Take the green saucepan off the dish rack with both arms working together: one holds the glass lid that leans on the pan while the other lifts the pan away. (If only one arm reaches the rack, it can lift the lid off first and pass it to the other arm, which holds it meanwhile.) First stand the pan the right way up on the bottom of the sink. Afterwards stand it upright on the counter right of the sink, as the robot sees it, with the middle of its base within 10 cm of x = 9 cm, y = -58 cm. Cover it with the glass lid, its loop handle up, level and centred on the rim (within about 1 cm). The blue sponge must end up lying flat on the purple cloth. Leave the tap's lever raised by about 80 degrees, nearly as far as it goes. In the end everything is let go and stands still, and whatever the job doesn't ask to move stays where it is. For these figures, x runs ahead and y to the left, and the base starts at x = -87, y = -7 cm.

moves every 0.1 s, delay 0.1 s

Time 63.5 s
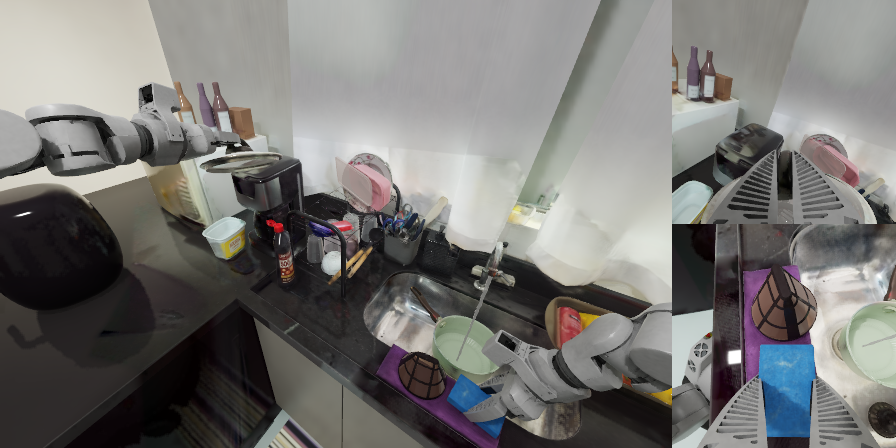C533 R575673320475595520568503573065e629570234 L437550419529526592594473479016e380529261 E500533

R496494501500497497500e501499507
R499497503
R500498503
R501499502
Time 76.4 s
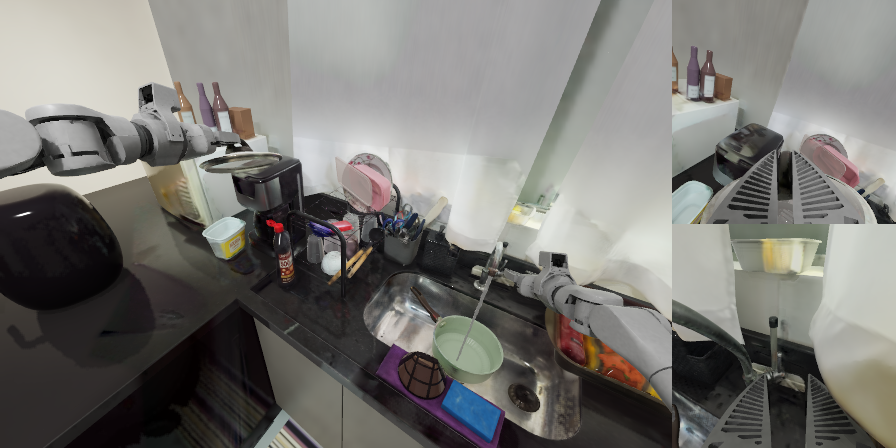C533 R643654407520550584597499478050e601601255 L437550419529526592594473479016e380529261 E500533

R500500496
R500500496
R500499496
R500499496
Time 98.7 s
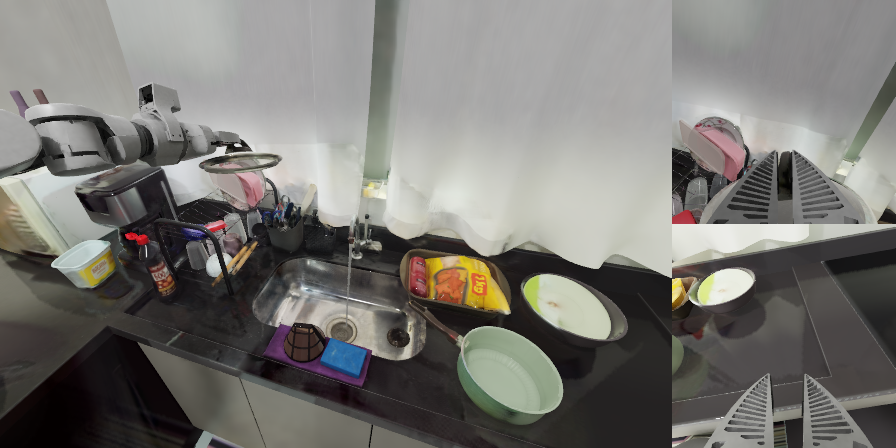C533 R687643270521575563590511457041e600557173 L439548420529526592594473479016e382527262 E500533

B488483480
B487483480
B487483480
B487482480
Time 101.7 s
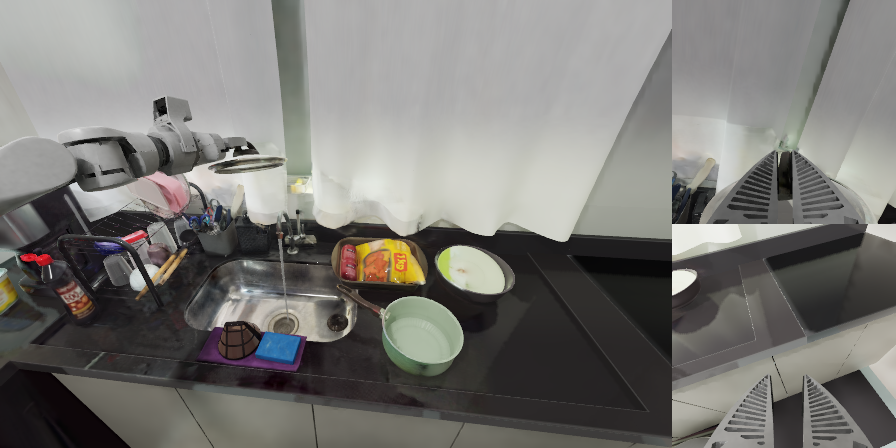C533 R686642274520575564590511459041e601556175 L439552428528518594594474477016e383536268 E500533

L523527518508503497490e512540518
L528534515508503498490e516545516
L532540510509503498490e519550514
L538545503509504498490e523553509
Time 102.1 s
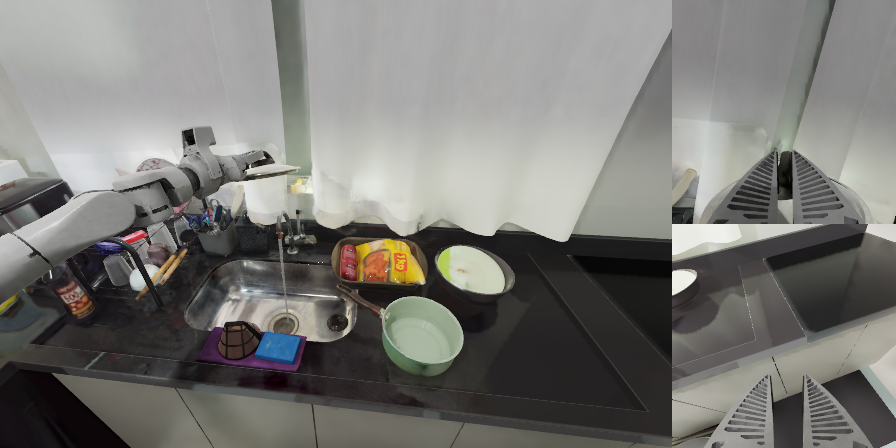C533 R686642274520575564590511459041e601556175 L448563435532506595593477471016e389552274 E500533

L543551495508505499490e527555505
L549555487508505500490e530556499
L555558478507505500490e534557494
L561560469506507500490e537555488
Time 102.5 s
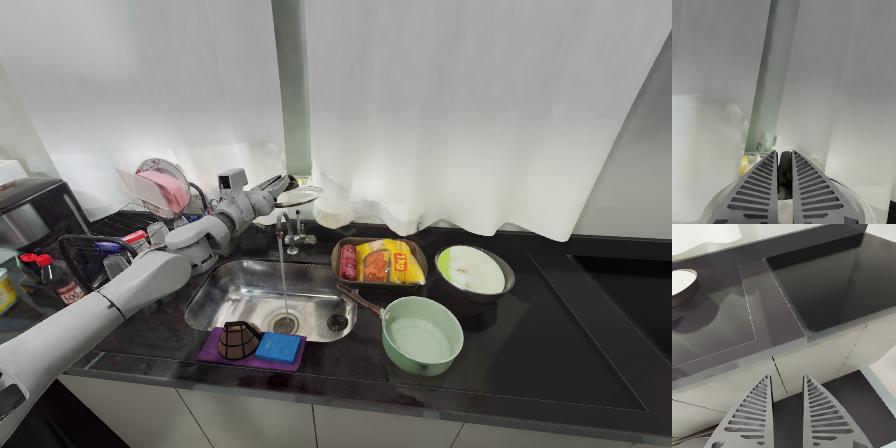C533 R686642274520575564590511459041e601556175 L467584432538496592591484462016e400573275 E500533

L566561460506508500490e539552483
L571560451506508501490e541549478
L576557442505509501490e542544474
L578553436504510501490e542539471
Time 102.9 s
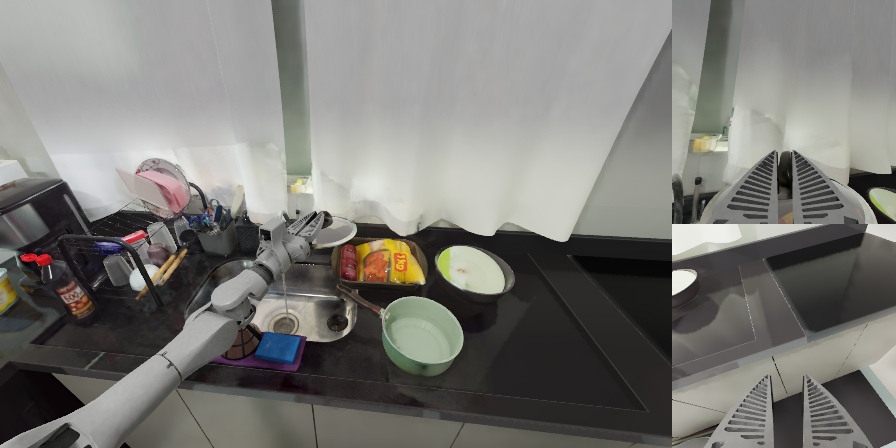C533 R686642274520575564590511459041e601556175 L495607415549490587586492450016e415592269 E500533

L578546433503510501490e542533469
L577539431503511501490e541528468
L574532430503511500490e539523469
L568526432502510499490e535517471
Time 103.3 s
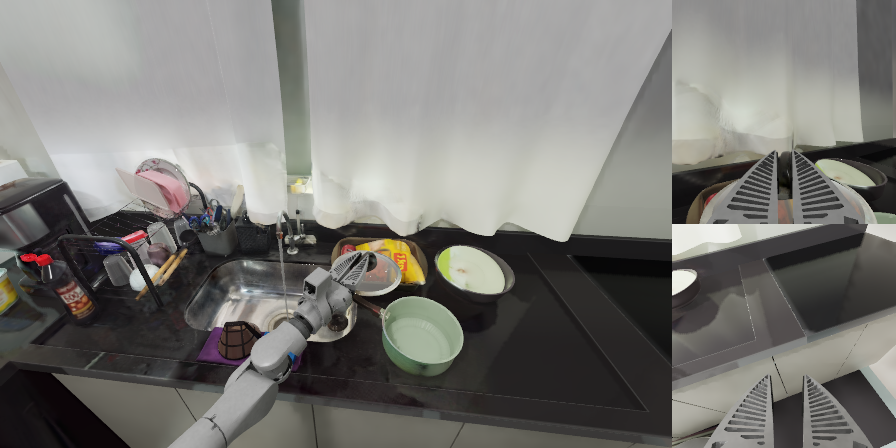C533 R686642274520575564590511459041e601556175 L526624390562488577578498437016e431603259 E500533

L562519437502509499490e531513473
L554513444502508500490e527509477
L543507454501507499490e521506480
L531503466501505499490e515504485
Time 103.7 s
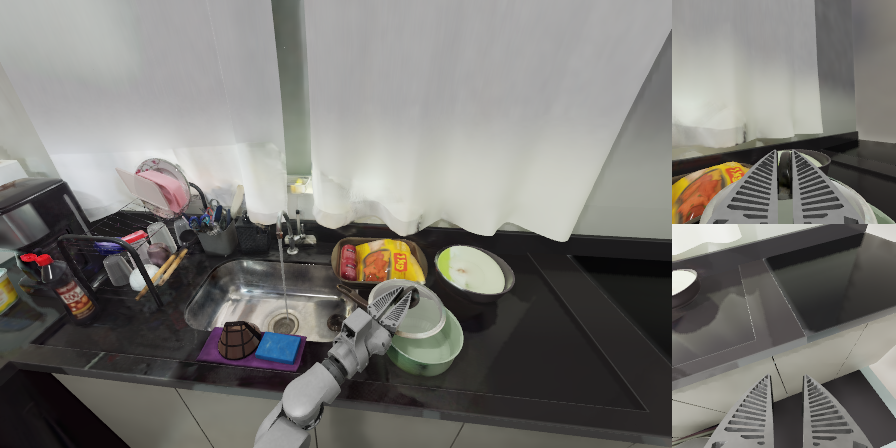C533 R686642274520575564590511459041e601556175 L548631369571487569570500428016e441608251 E500533

L518500479e509502491
L508498491e504501495
L503497496
L501496498
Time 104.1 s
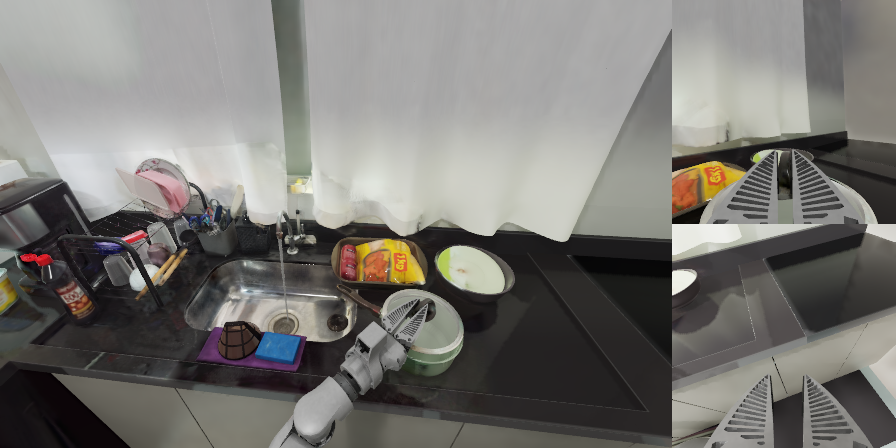C533 R686642274520575564590511459041e601556175 L553632364572486568568500427016e444609248 E500533

L501497499
L501497499
L501497499
L500497499
L500498500
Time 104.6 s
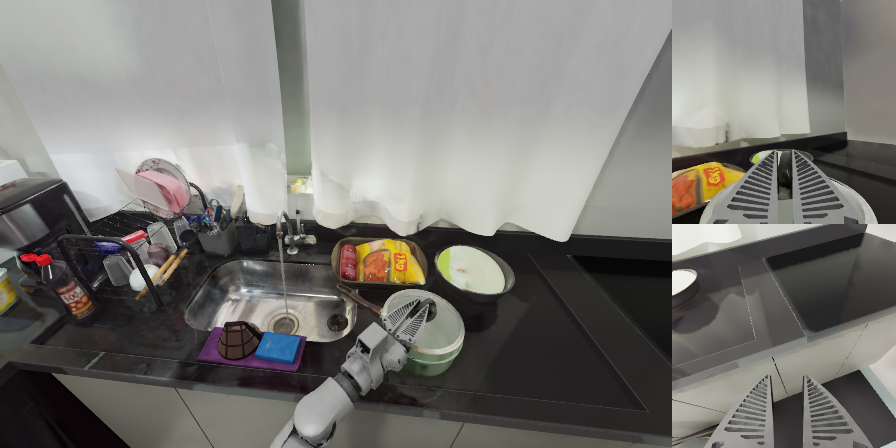C533 R686642274520575564590511459041e601556175 L553632364572486568568500427016e445609248 E500533

hold
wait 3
L501505501501500499490
L503510502501500497490
L504511503501501497490
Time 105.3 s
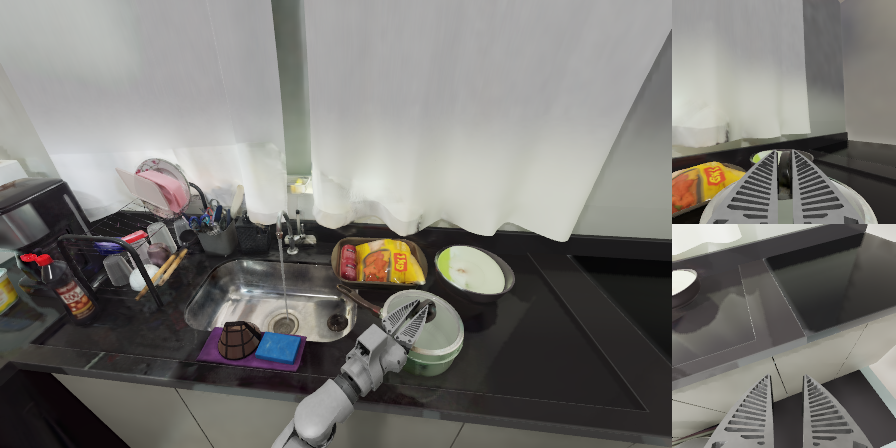C533 R686642274520575564590511459041e601556175 L553635364572484568569500427016e446608251 E500533

L504509502
L502508502
L502507501
L501505501
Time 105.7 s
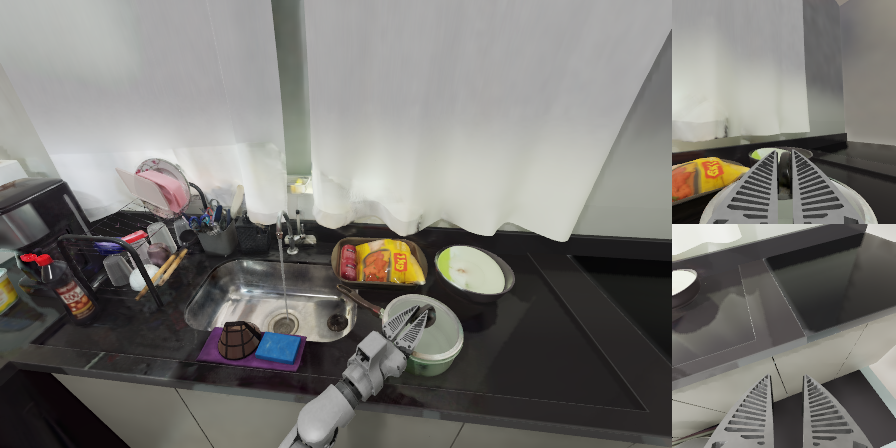C533 R686642274520575564590511459041e601556175 L554639365572483567568499427016e450607257 E500533

L501502500
L501500500
hold
hold
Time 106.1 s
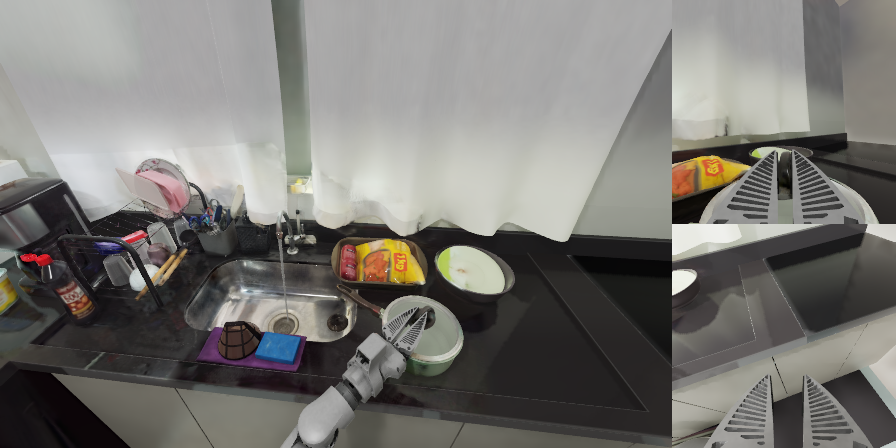C533 R686642274520575564590511459041e601556175 L554640365572483567568500427016e451606260 E500533

L501500500500500500531
L501500500500500500531
L500500500500500500526
L500501500500500500506
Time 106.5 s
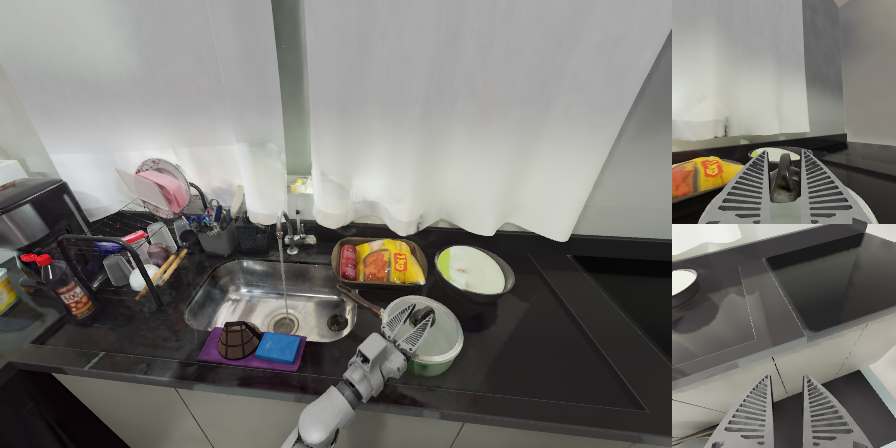C533 R686642274520575564590511459041e601556175 L554640365572482567568500427044e452606260 E500533

hold
hold
hold
L497495497
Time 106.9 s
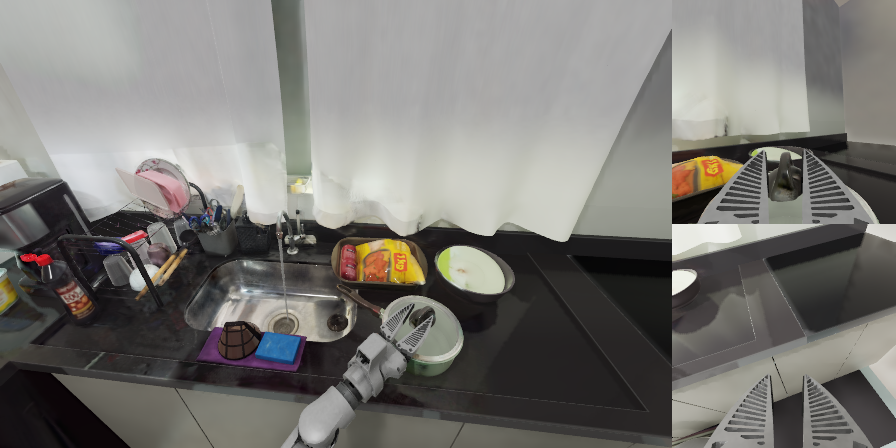C533 R686642274520575564590511459041e601556175 L554640365572482567568500427045e451606259 E500533

L493491494
L490494491
L489496492
L492498494
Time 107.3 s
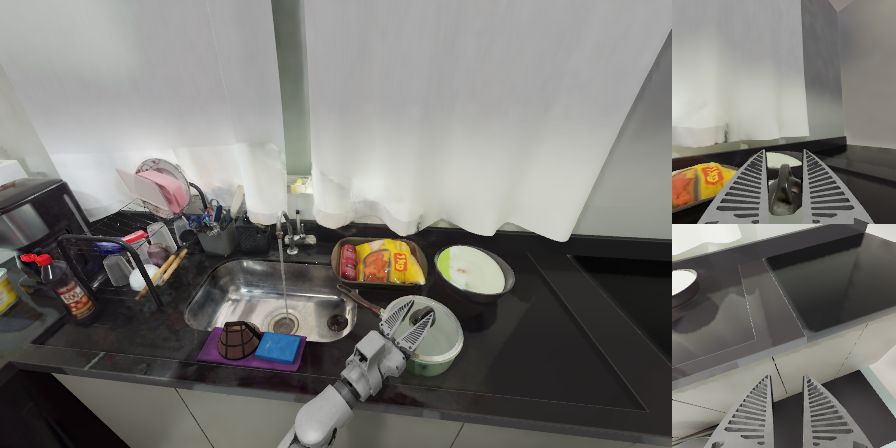C533 R686642274520575564590511459041e601556175 L552635363572481567568500426045e447608254 E500533

L492497494
L492495494
L491493493
L491493493
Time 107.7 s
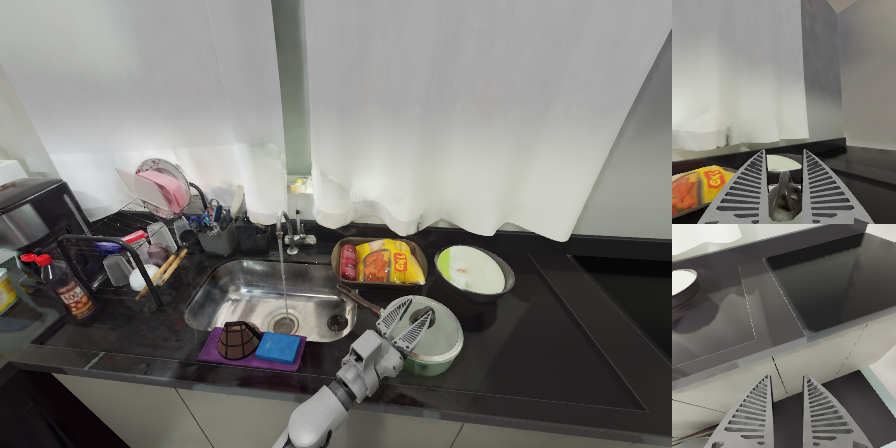C533 R686642274520575564590511459041e601556175 L550631361572481567568500427045e444608247 E500533

L491493493
L491494493
L492494494
L492493494
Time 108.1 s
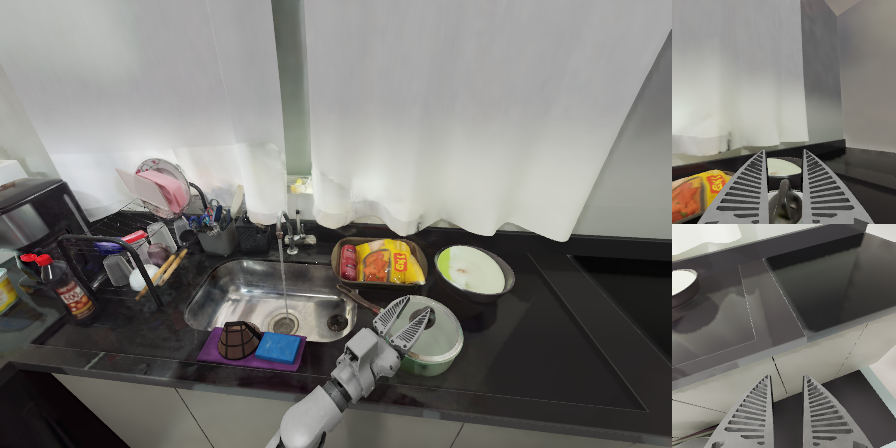C533 R686642274520575564590511459041e601556175 L547626358572481567568500427045e440609242 E500533

L492492494
L492492494
L493492495
L493492495
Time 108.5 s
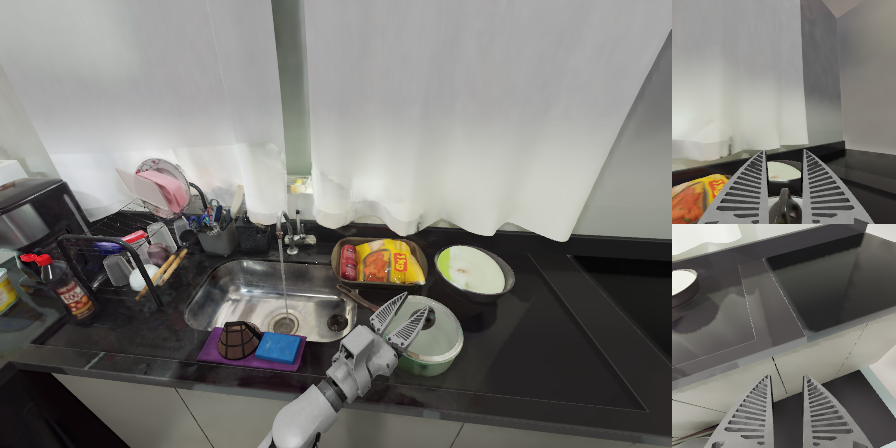C533 R686642274520575564590511459041e601556175 L545621356572481567568500427045e437608237 E500533

L492492495
L492493495
L495498496
L498503498
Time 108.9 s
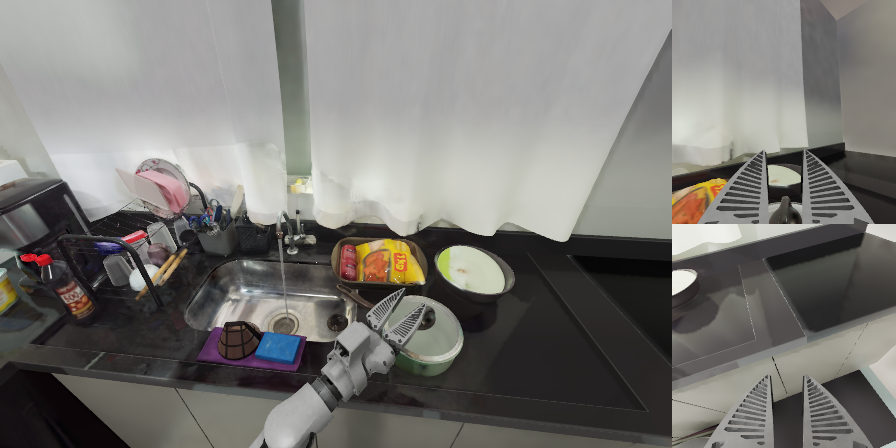C533 R686642274520575564590511459041e601556175 L543616354572481567568500427045e434607234 E500533

L498505500
L498504500
L498504500
L498504500
L499503500
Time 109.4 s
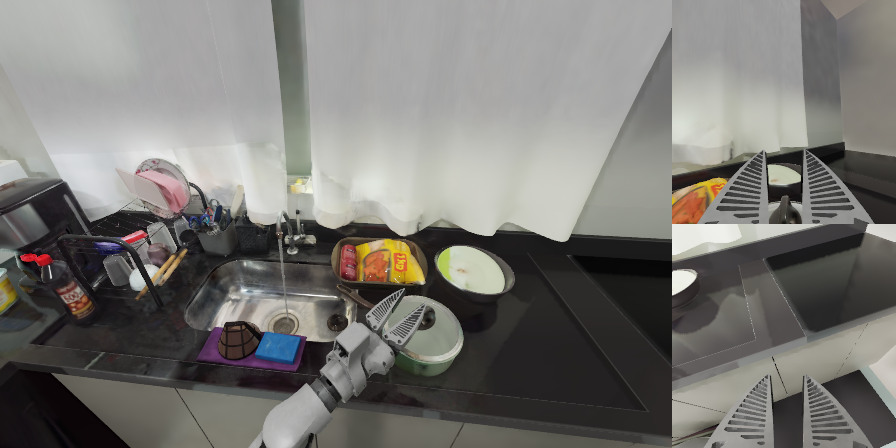C533 R686642274520575564590511459041e601556175 L543617354572482567568500427045e434607233 E500533

L500502500
hold
hold
hold
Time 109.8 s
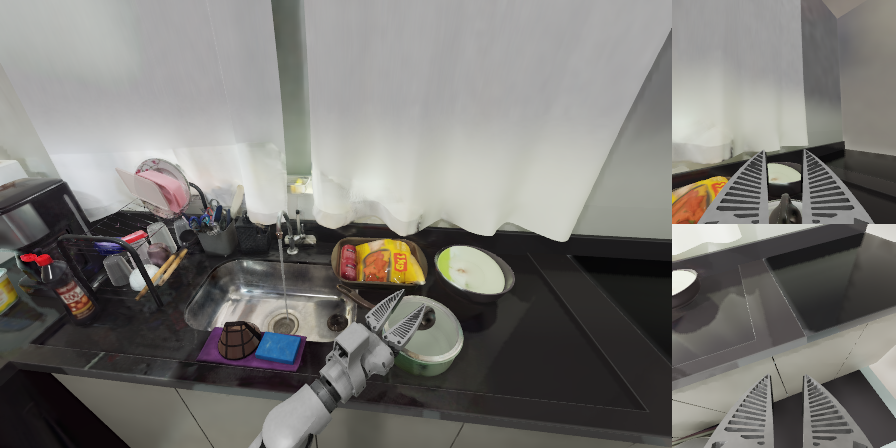C533 R686642274520575564590511459041e601556175 L543618354572482567568500427045e434607233 E500533

hold
hold
hold
hold
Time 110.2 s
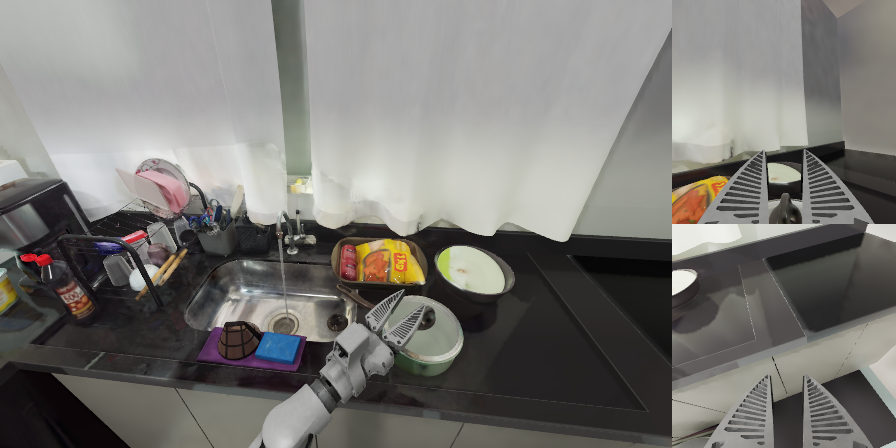C533 R686642274520575564590511459041e601556175 L543618354572482567568499427045e434607233 E500533

hold
hold
hold
hold
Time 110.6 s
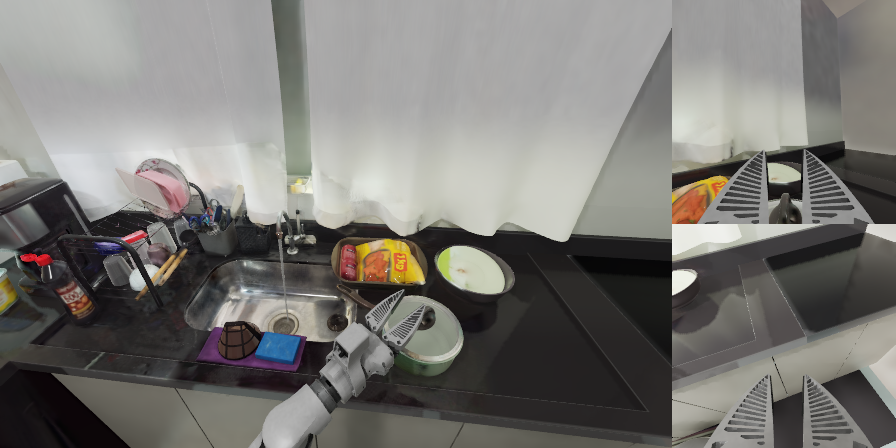C533 R686642274520575564590511459041e601556175 L543618354572482567568499427045e434607233 E500533

hold
hold
hold
hold
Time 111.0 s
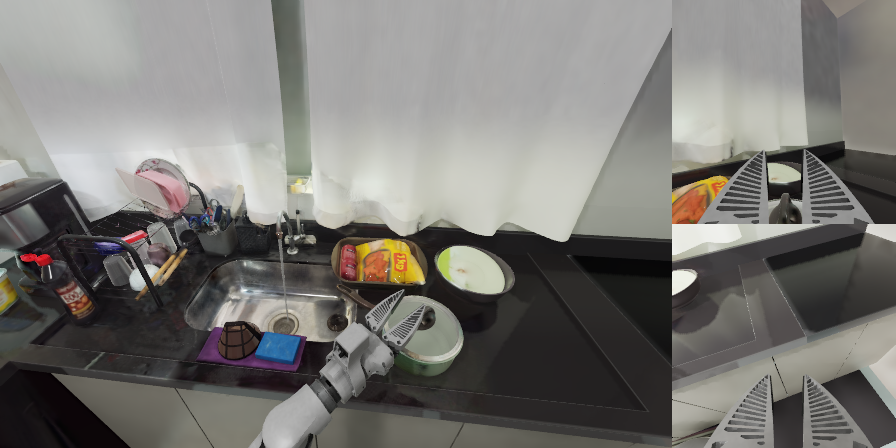C533 R686642274520575564590511459041e601556175 L543618354572482567568499427045e434607233 E500533

done
